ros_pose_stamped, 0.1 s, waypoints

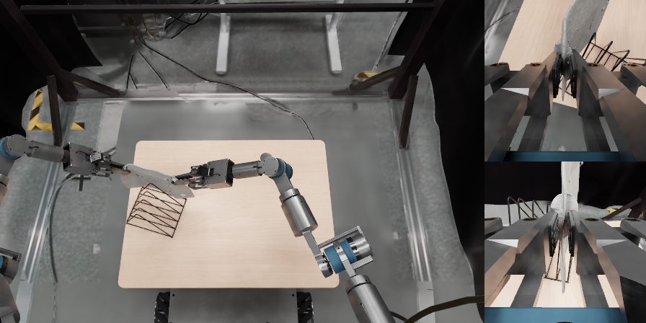R 553 179 231, 8 86 -50, 100 -9 0, 9. L 592 361 232, 15 -56 -81, -97 -26 0, 9. Camera 71 -50 1419, 42 1 -91, 0 -100 -1
right_pose: {position: {x: 0.5530, y: 0.1794, z: 0.2308}, orientation: {x: -0.640, y: -0.584, z: -0.371, w: 0.335}}
right_gripper: {position: 0.0090}
left_pose: {position: {x: 0.5915, y: 0.3614, z: 0.2325}, orientation: {x: 0.755, y: -0.580, z: 0.243, w: 0.186}}
left_gripper: {position: 0.0089}

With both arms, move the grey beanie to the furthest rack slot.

right_pose: {position: {x: 0.5532, y: 0.1796, z: 0.2236}, orientation: {x: -0.643, y: -0.578, z: -0.370, w: 0.340}}
right_gripper: {position: 0.0037}
left_pose: {position: {x: 0.5914, y: 0.3617, z: 0.2253}, orientation: {x: 0.757, y: -0.577, z: 0.243, w: 0.188}}
left_gripper: {position: 0.0019}
